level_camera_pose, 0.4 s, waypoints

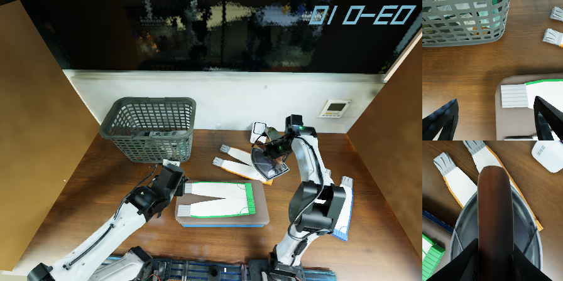R 249 664 486, -27 89 37, 87 6 48, 29. L -163 656 350, -3 71 71, 100 7 -4, 74. Camera 862, -1 76 65, 100 2 0
R562666372473589537587506548029 L459664337497571571600507496074

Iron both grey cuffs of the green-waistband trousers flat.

R578664379486588545596501528000 L471665335496573568600505500072
